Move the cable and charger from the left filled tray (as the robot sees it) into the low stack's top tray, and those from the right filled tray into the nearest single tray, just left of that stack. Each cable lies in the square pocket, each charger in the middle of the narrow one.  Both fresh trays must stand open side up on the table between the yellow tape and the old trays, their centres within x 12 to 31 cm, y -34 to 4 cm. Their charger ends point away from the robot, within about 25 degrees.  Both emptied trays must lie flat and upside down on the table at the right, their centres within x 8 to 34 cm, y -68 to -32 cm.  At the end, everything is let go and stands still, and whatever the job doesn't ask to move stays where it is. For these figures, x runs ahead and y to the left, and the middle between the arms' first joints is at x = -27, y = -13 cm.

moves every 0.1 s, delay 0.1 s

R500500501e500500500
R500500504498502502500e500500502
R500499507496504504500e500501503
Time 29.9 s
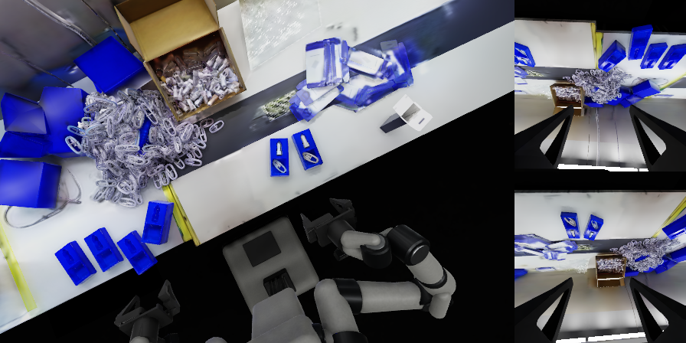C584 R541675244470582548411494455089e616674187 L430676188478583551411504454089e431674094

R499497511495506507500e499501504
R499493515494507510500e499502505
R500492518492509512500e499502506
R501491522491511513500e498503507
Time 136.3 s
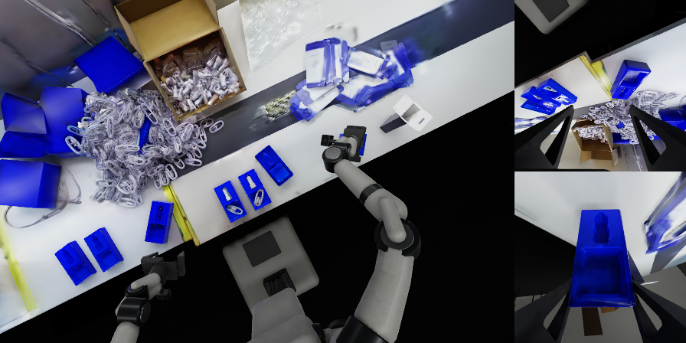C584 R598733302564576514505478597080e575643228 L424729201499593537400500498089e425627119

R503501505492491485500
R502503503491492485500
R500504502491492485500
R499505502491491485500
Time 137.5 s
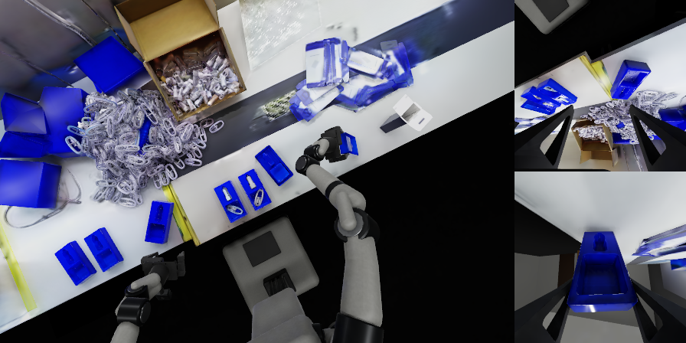C584 R583744302575565516480499598080e562653232 L424729201499593537400500498089e425627119

R488523492495501519500e523499498
R489523493496501519500e524501498
R491527492495500519500
R491528492495500519500
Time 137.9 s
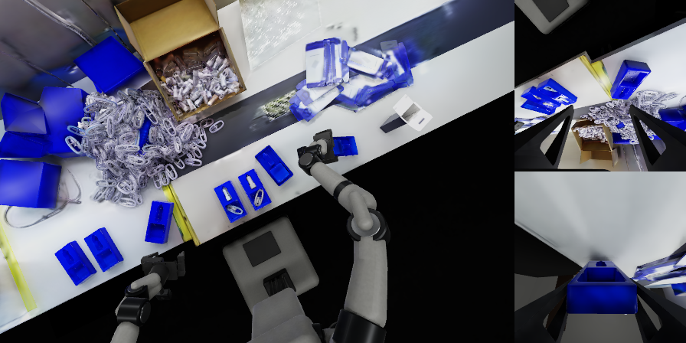C584 R575753300551585510480500598080e569653231 L424729201499593537400500498089e425627119

R494527492496501519500
R495524493497501516500
R498519494497501512500
R499516496497501509500
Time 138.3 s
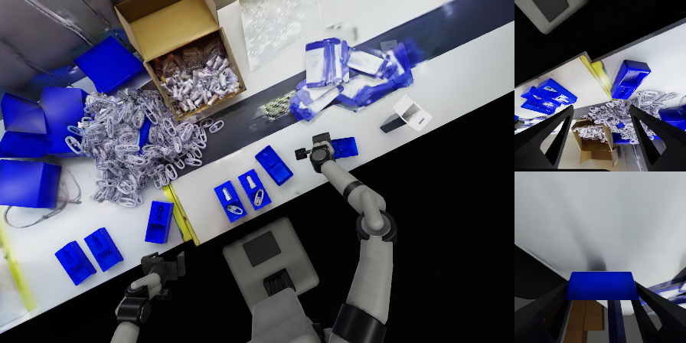C584 R572761299533594507480500598080e573655231 L424729201499593537400500498089e425627119

R501513498499501507500
R502512498499501505500
R502511497499501504500
R502509497499501504500
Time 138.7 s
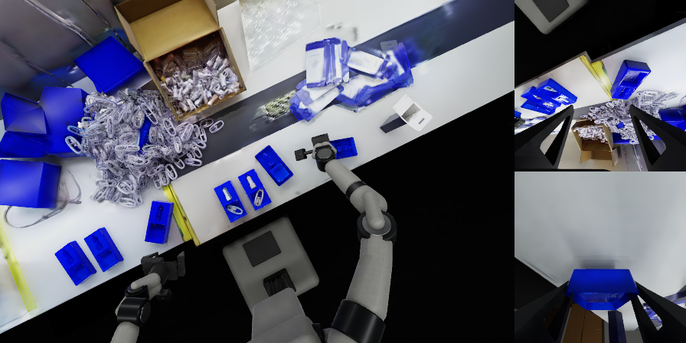C584 R571765299526596505480501598080e574657231 L424729201499593537400500498089e425627119

R500509498499500504500
R501508498499501504500
R501508499500501504500
R500506498
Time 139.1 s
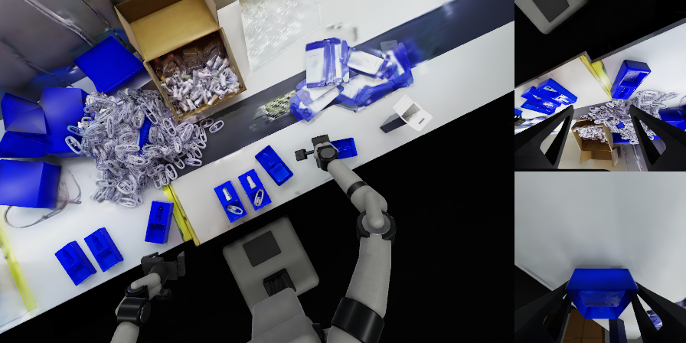C584 R570767299521598504480501598080e574659231 L424729201499593537400500498089e425627119

R502504498
R502502499
R502501499
R503501499
R502501499
R502501499
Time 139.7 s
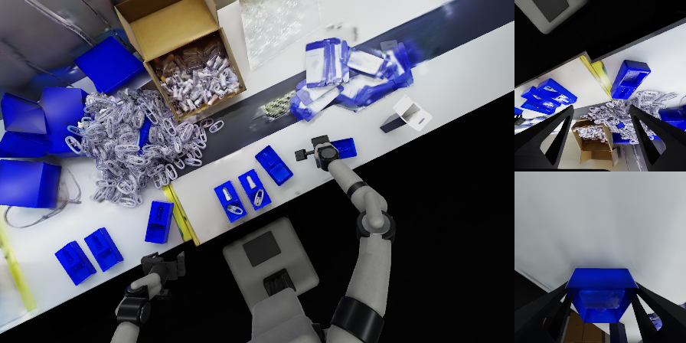C584 R570768298520598504480500598080e574659231 L424729201499593537400500498089e425627119

hold
hold
R501501500500500500514
R501501500500500500510
R500500500500500500507
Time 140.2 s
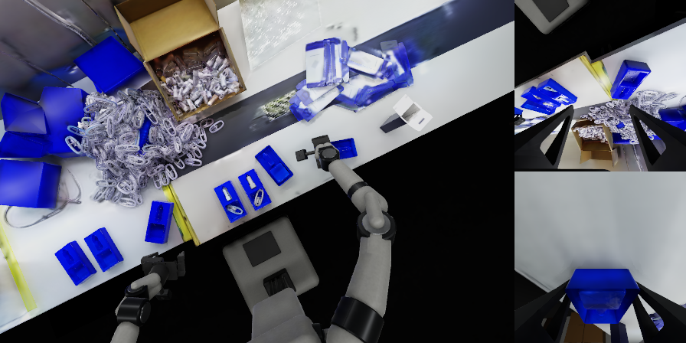C584 R571769297520598503481501598088e575659230 L424729201499593537400500498089e425627119

R499498502
R499497503
R500498502
R500487501
R500477501
R500463503
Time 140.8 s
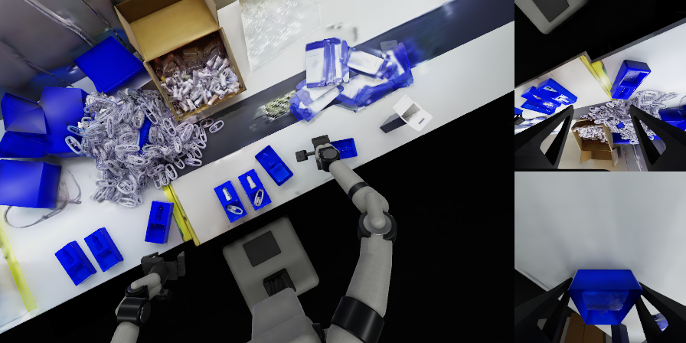C584 R570764298519598504480500598088e577655229 L424729201499593537400500498089e425627119

R501458503
R501454502
R501451501
R501449501
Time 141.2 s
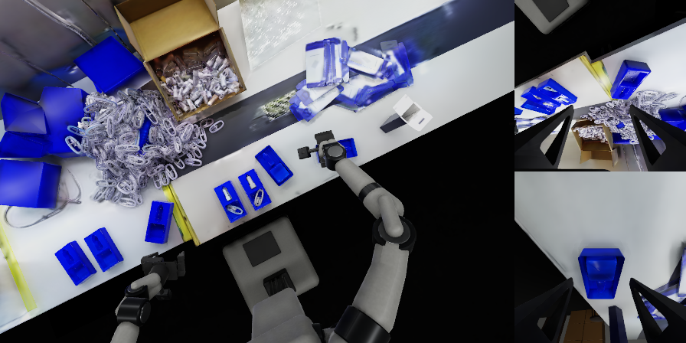C584 R570746298519598504480500598088e581644227 L424729201499593537400500498089e425627119

R501449502
R502468501
R501488500
R501501497
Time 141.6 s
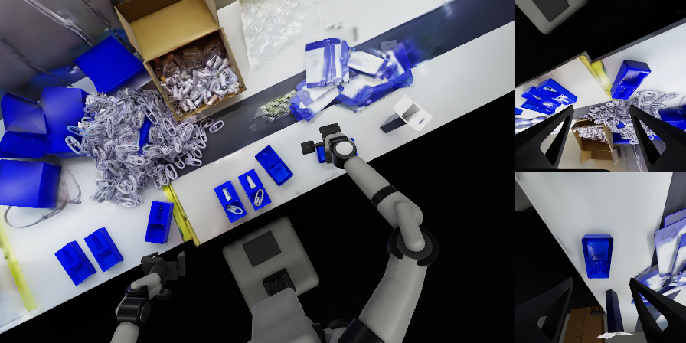C584 R570734300519598506480498598088e583637224 L424729201499593537400500498089e425627119

R500504495
R500503496
R499503496
R500502498
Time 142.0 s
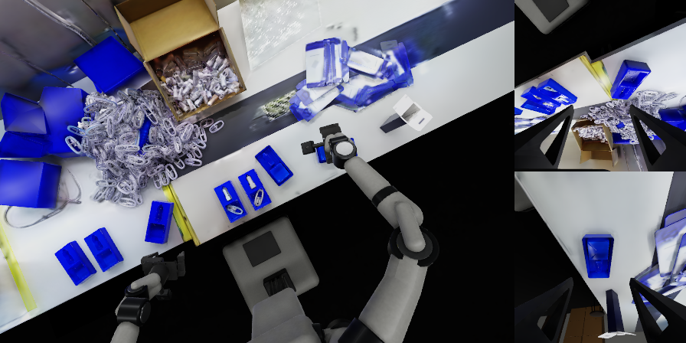C584 R571735299519598505481499598088e583637224 L424729201499593537400500498089e425627119

R500501498
hold
hold
hold
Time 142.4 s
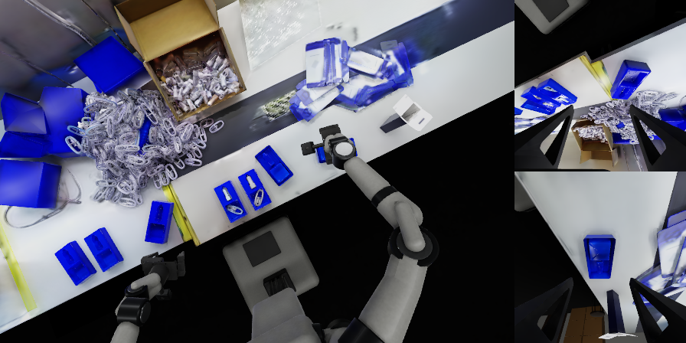C584 R570735299519598505481499598088e583637224 L424729201499593537400500498089e425627119

hold
hold
hold
hold
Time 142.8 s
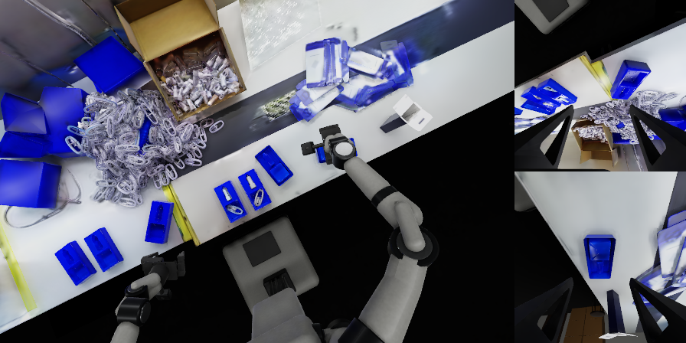C584 R570735299519598505481499598088e583637224 L424729201499593537400500498089e425627119

hold
hold
hold
hold
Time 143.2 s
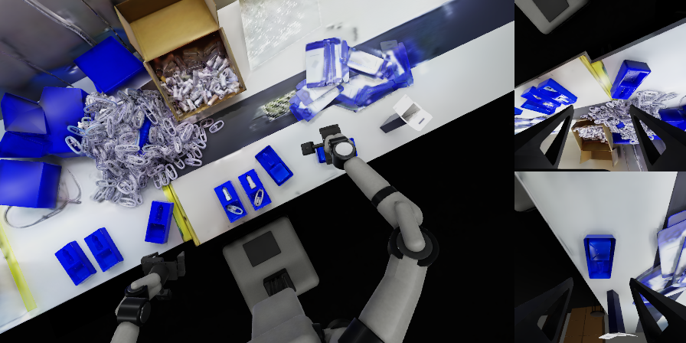C584 R570735299519598505481499598088e583637224 L424729201499593537400500498089e425627119

hold
hold
hold
hold
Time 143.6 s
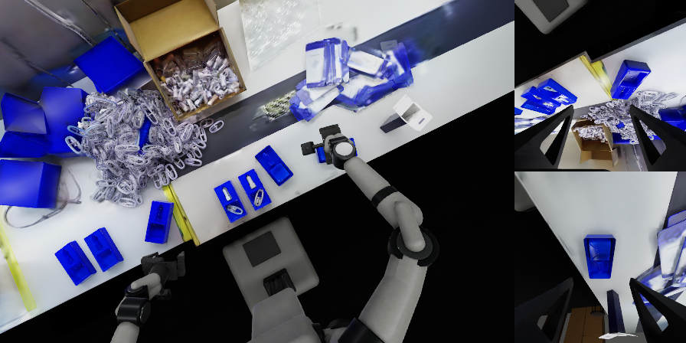C584 R570735299519598505481499598088e583637224 L424729201499593537400500498089e425627119

done
